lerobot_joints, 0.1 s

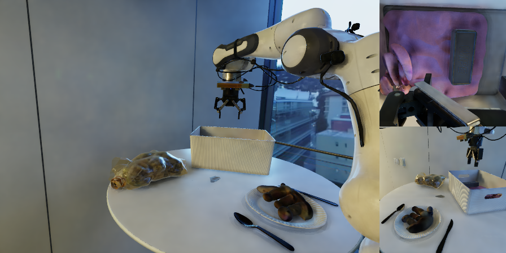R joints -25 21 -1 -72 0 94 29, 600 -294 235, 0 0 -100, 82 58 0, 87. Camera 36 476 338, 73 -66 -15, -67 -75 3
{"j1.pos": -25.4, "j2.pos": 20.7, "j3.pos": -0.6, "j4.pos": -72.1, "j5.pos": -0.4, "j6.pos": 93.6, "j7.pos": 28.7, "grip.pos": 100}

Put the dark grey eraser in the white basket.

{"j1.pos": -25.3, "j2.pos": 20.9, "j3.pos": -0.6, "j4.pos": -71.7, "j5.pos": -0.5, "j6.pos": 93.4, "j7.pos": 28.7, "grip.pos": 100}
